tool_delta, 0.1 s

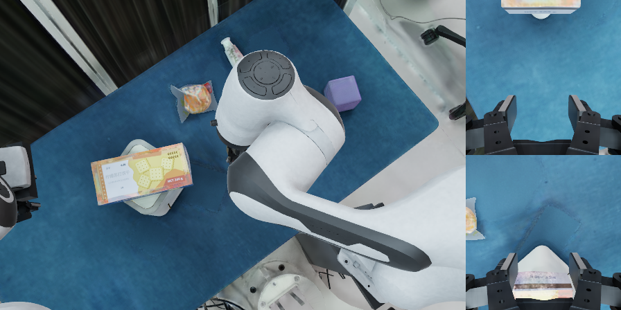R -7 785 182, -14 99 -4, 24 0 -97, 48. L -392 787 90, 4 100 0, 24 -1 -97, 48. Camera 1075, 0 98 20, 100 0 0

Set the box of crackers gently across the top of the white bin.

R497497501501499500501 L498499500500500500499
